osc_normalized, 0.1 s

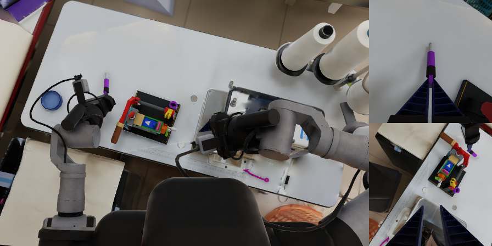R 275 -56 240, 2 58 -81, 94 27 22, 31. L 449 281 61, 67 -7 -74, 19 -94 27, 7. Camera 145 -1 1159, 18 0 -98, 0 -100 0

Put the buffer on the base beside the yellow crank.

[0.000, 0.000, 0.000, 0.000, 0.000, 0.000, 0.39, -0.011, -0.061, 0.035, -0.054, 0.094, 0.048, 1.00]
